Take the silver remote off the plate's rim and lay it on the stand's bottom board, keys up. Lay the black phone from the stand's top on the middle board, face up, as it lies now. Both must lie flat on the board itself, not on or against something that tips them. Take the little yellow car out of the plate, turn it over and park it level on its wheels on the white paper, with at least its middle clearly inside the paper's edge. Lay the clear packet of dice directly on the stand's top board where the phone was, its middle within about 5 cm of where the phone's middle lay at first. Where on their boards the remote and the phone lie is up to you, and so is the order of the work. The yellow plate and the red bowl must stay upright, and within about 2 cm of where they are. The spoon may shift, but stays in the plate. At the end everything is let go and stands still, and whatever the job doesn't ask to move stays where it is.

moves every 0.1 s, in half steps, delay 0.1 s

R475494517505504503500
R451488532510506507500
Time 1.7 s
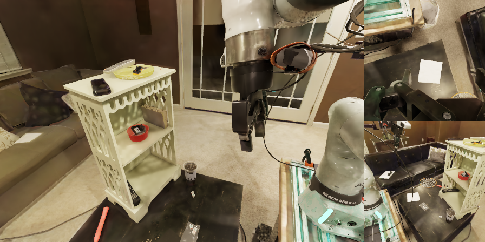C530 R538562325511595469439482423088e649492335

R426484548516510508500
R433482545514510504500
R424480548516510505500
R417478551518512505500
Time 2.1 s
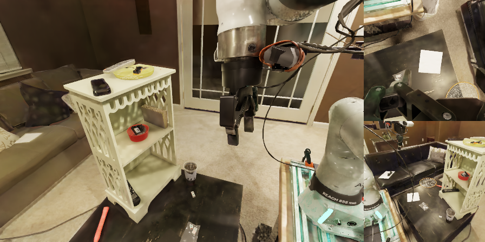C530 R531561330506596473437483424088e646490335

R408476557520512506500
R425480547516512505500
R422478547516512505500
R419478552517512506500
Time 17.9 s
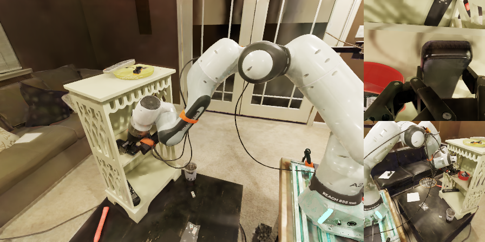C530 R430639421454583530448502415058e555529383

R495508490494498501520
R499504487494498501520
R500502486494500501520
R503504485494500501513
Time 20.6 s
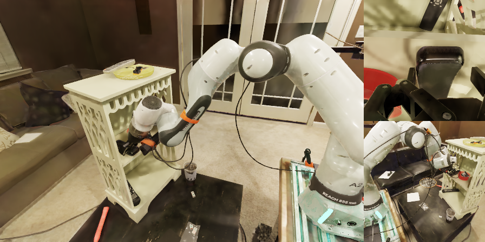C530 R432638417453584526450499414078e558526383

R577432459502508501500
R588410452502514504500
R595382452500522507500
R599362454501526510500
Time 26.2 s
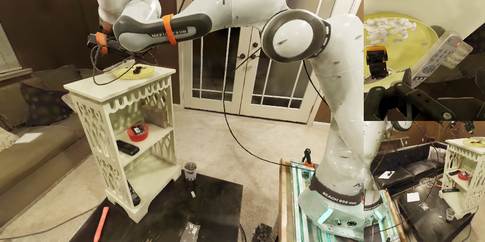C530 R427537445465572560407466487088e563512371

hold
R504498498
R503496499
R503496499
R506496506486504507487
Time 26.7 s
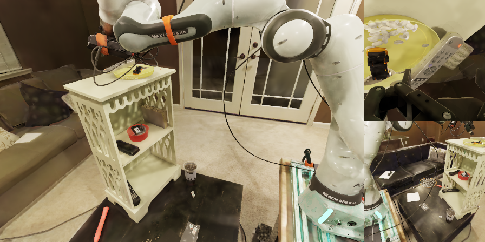C530 R427538445465572560407466487088e563511371

R506496513473510516487
R508500522459514523490
R507498526452516526500
R502496527450516530500
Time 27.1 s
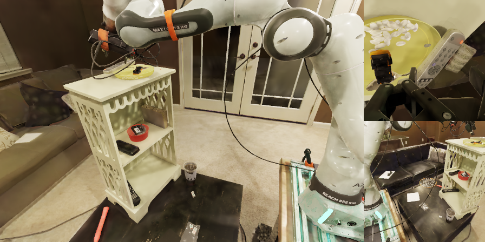C530 R430538447463577553409458498075e565511373

R496494524450516530500
R494496520450516530500
R491496521447518530500
R490498522447518530500
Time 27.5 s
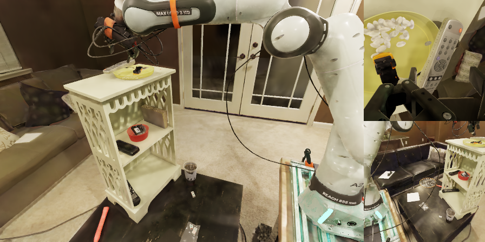C530 R432537450457581540415449514075e567511377

R489498524447518530500
R488500526447516530500
R486502525447516530500
R469524525457514527500
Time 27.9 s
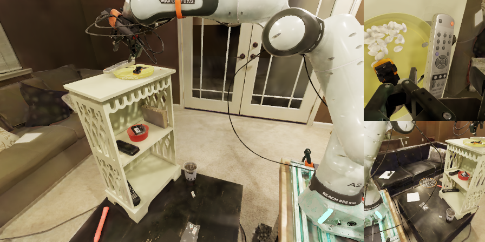C530 R433537453450583525425444534075e568512381

R451548528464512522500
R437558524475506517500
R429560521483504515500
R438544519489502514500
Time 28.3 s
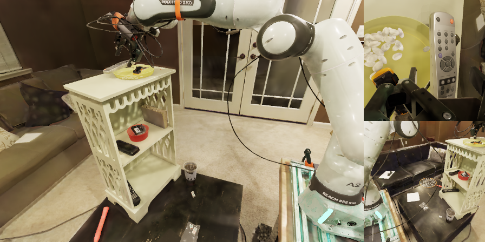C530 R430545456446583516430446547075e567517385

R446528517491502513500
R462510511494500513491
R474500507495500511491
R483496504495500511483
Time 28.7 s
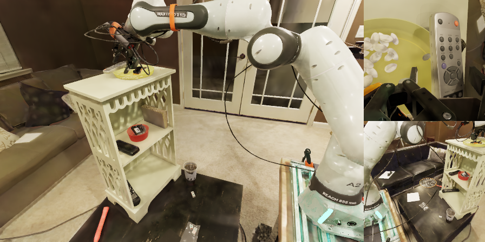C530 R426550457445582515431445547065e563522387

R487496501495500508491
R490500501495500508493
R492500502495500508500
R492500502494500506500
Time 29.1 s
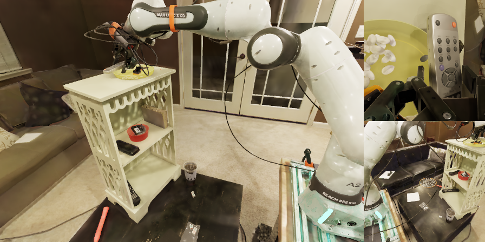C530 R425550457444581515432444547056e563522387

R494498501494500506500
R494496501494500506460
R496496502494500506460
R497496505497500505460
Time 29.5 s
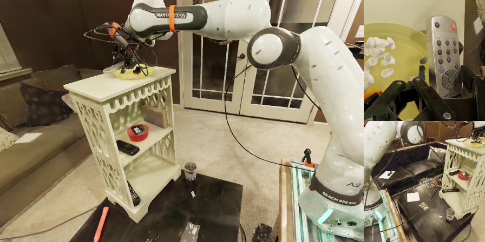C530 R424550457442581514433444549045e563522387

R500500504499500502460
R498500503499500502460
R496500500502498501460
R496500500
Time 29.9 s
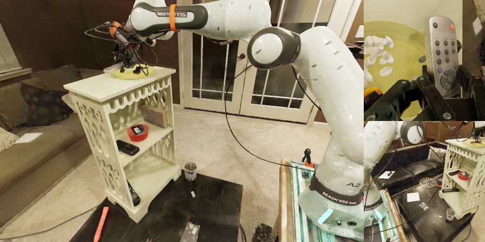C530 R425550457442580513434444550045e564522388

hold
hold
hold
R516480498
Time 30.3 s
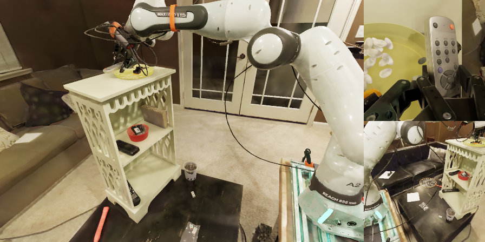C530 R424550457442580513434444549045e564522388

R529460495
R547442490
R560430484
R552446481
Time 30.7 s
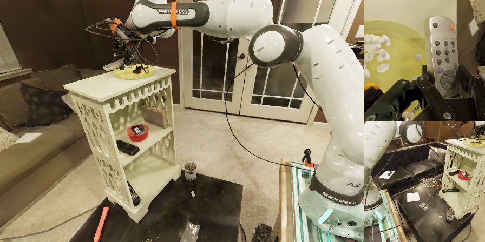C530 R426544458440579514435442548045e566519387

R542468482
R530492483497500493490
R523504486497500493490
R519506489496500495490
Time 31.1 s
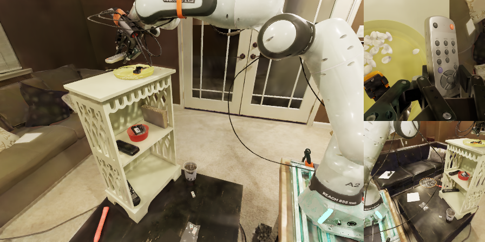C530 R429539457440579514435441548045e569515386

R517502492
R513496494
R509494497
R504494498
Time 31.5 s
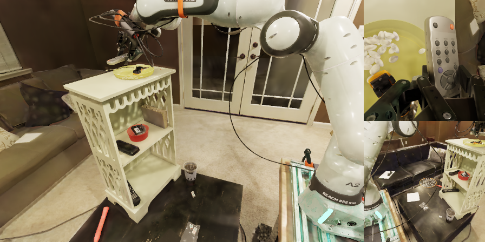C530 R431540456441580513434443549045e570513385

hold
hold
R496502502
R496502502
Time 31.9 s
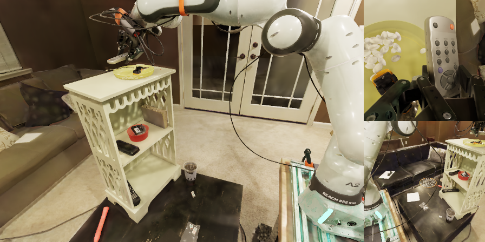C530 R432540455442580513433444549045e571512385

R496502502
R496502502
R496502502
R496500502
R496500502
R496500502
R520500487
R546500470
R571500453499500497490
R573496454
R585492445
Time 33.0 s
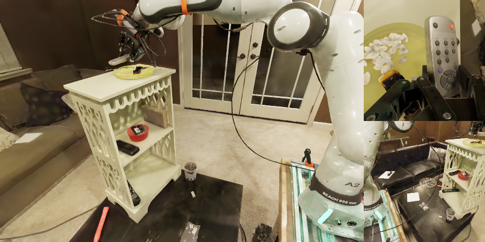C530 R435541452442580512434444550045e574508383

R591494440
R597498434
R585502443
R587504442501500498490
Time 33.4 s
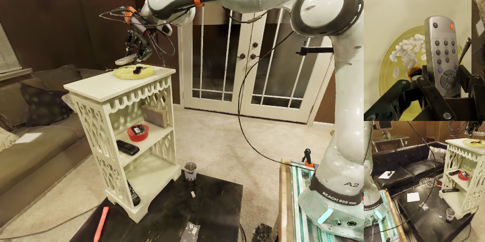C530 R445539446443581511433446551045e584499376

R591506440
R595508438
R581506448
R580516447504500498490
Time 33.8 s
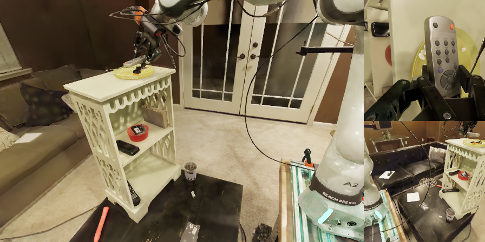C530 R456540438443582510433447552045e594492367

R580528447
R581540445504498498490
R566532457
R559546464503500499490
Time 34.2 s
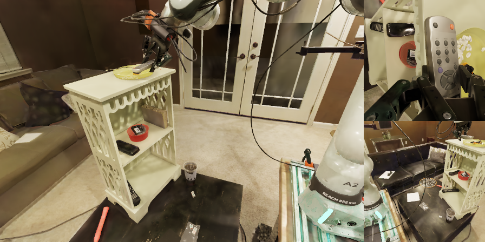C530 R464545431445583509431449552045e600488361

R550558470
R548574474
R537560479
R527564484504498500490
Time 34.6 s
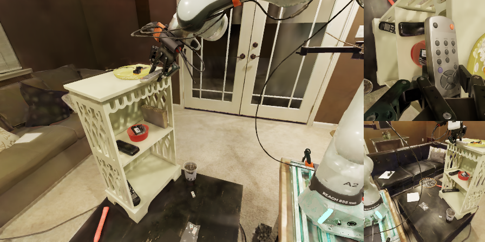C530 R472556427446584508431450553045e605487357

R516566486
R509576487504498500490
R503562488
R497568491
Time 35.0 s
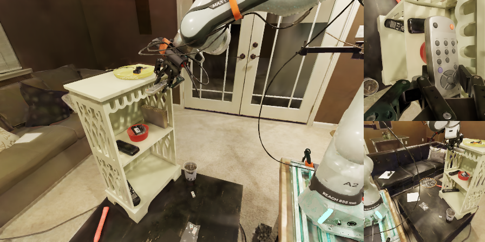C530 R475567426447584508431451553045e605487357

R490572493502498501490
R489584495
R488568497
R485572497
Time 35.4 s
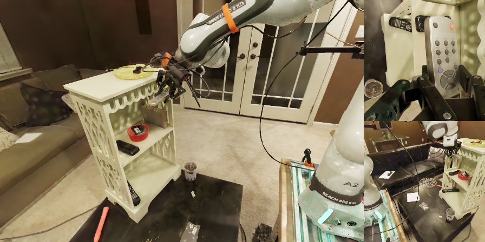C530 R476579425448585507430453554045e602488359

R485574497504496500490
R486582496
R486566496
R483570496502498501490
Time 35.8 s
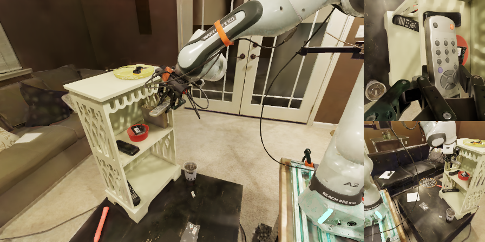C530 R476591425448585507430453554045e598489363

R483574496
R483582496
R483568496
R483572496
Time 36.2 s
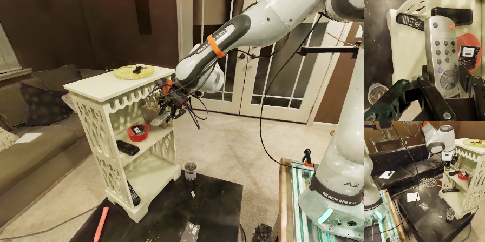C530 R476603425449586506430454555045e593492367

R483574496504496500490
R485582497
R485566497
R484572499502498501490
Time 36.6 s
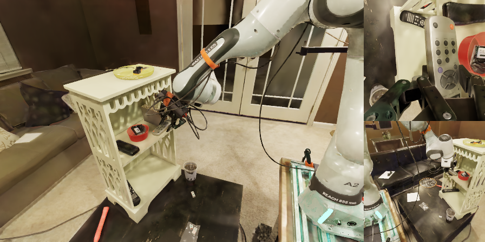C530 R476615424450586506429455555045e587495372

R483574501
R482582502
R480566506
R476570508501496503490
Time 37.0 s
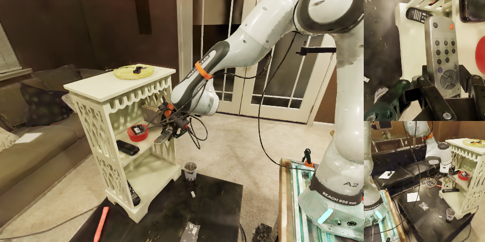C530 R477627423451587505429456555045e582500377

R473574509
R473582509
R473566509502498504490
R473572509
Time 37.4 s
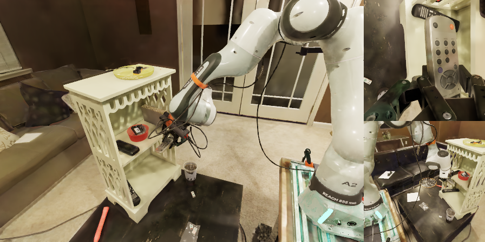C530 R477637423452587504428457555045e578505383

R471574508501498503490
R470582507
R471566508
R469570511
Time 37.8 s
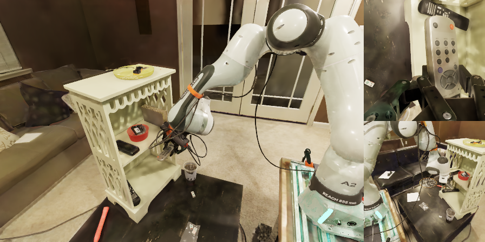C530 R477651422453588504427459555045e574514391

R466576512502498504490
R466584512
R466568512502498504490
R462572514
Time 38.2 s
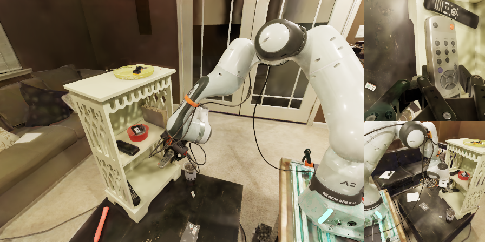C530 R477663423454589503427460556045e570523396

R456574519501498506490
R453582522
R457568522
R453574529503496502490
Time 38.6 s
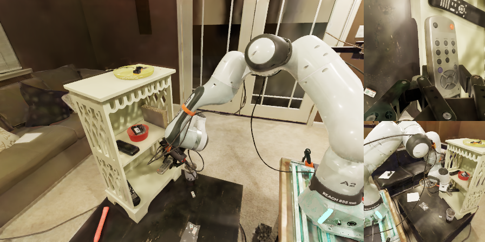C530 R474672423454589502427461557045e567532400

R449576534
R442582539
R445566526
R438568529501496503490
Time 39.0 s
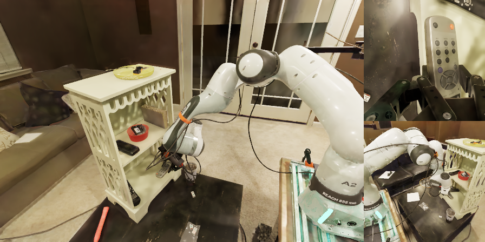C530 R471683427454589502427461557045e563542402

R433570533
R426574540
R434560536
R434564536502498501490
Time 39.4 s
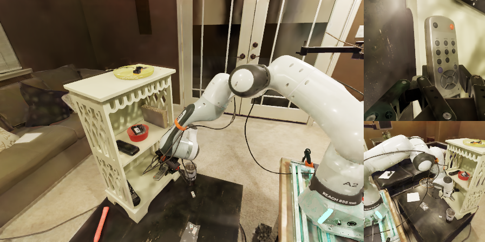C530 R465693432454589501427462556045e558554400

R430568538
R426570540500498500490
R432560535
R438560526
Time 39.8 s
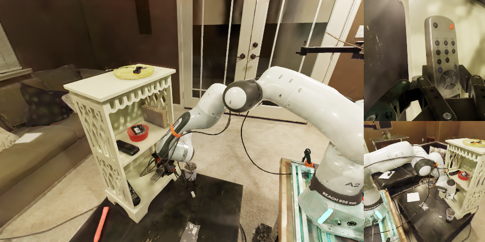C530 R460701436455589500426463556045e554563397

R445556519
R450552515
R454546513
R459538512
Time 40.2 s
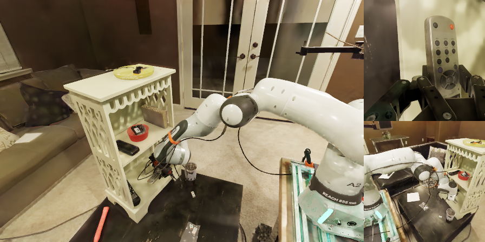C530 R454709439455589500426463556045e552575394

R463530509
R467526507
R470522507
R472522506501500498490
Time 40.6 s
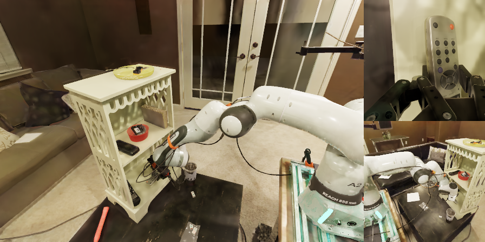C530 R452712440454589500426462556045e552582392

R473522504
R476518504
R480514501503500499527
R484510499503500499527
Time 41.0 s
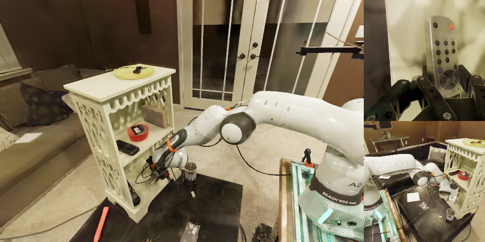C530 R450714441455589500426463556045e552586390

R487506499501500498527
R488504500501500498520
R491504499501500498511
R494504498
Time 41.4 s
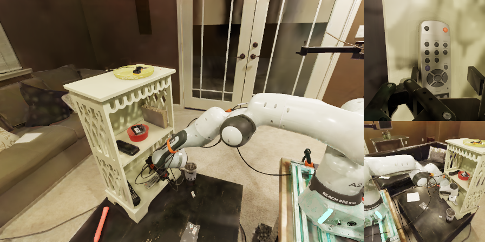C530 R449714441455589500426462556072e552588389

R497506498
R498506499
hold
hold
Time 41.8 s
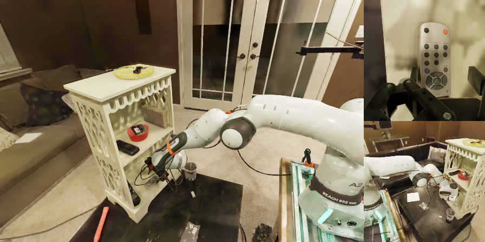C530 R448715440455589500426463556072e552590389

hold
hold
hold
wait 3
R529466488500500500516
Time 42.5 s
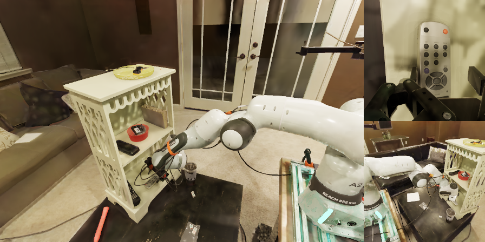C530 R448716441455589501426462556072e552589389

R556432476500500500516
R571426453504498493513e488332530
R581424426507494485500
R585432405510490478500
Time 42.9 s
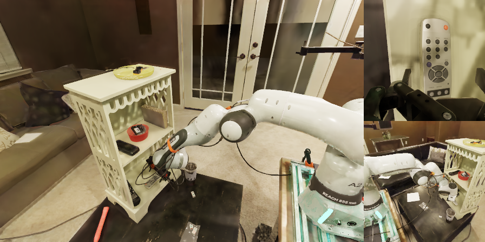C530 R452711439456590503427462557088e551580390

R588446393512490474500
R593458393516492472500
R595464402517494473500
R593466408519498474500
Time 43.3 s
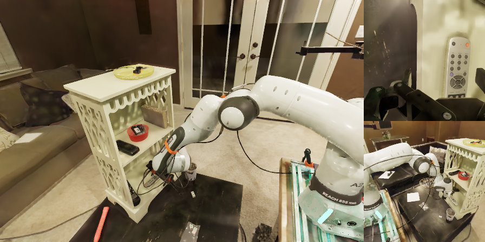C530 R459707426464593505421467551088e547567385

R591468411518498476500
R589468414517498478500
R586472415517498478500
R585476417517498478500
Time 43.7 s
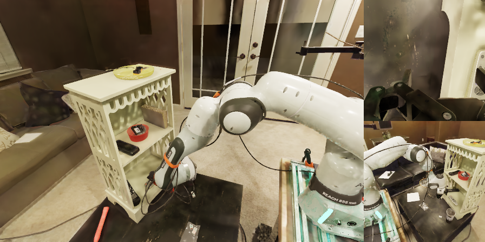C530 R469707411476596512415474546088e541558368

R584480418519498479500
R582488417517498478500
R581494414517498478500
R579498418515498476500
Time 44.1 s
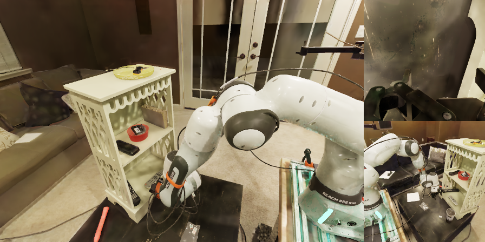C530 R477707399487597520411479542088e539555350

R577506421517498478500
R575514425517498478500
R573522428517496478500
R571528431516496479500
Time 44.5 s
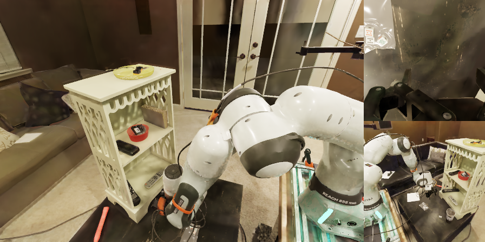C530 R486709386498596526409487539088e541557330

R569530433517496480500
R564530441516496482500
R551522462514496485500
R544518469511496486500
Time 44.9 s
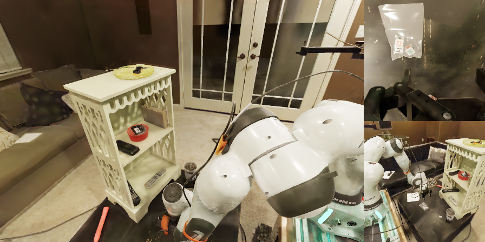C530 R493713376505595532407492537088e544561316

R539514477508498488500
R535512480508498488500
R529510481507498490500
R524510482505498492500
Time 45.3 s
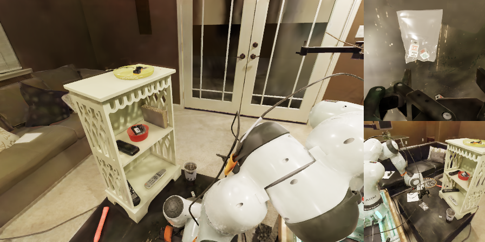C530 R498716370510592537407496536088e548565308

R520510484504496493500
R518510488504496493500
R516510489503498495500
R516510489503498495500
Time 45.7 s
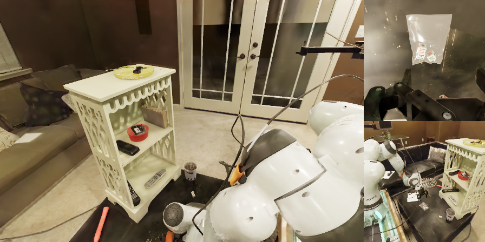C530 R500717367512591539406498535088e550567304

R516510489502498494500
R514508493502498494500
R509506497
R507502500
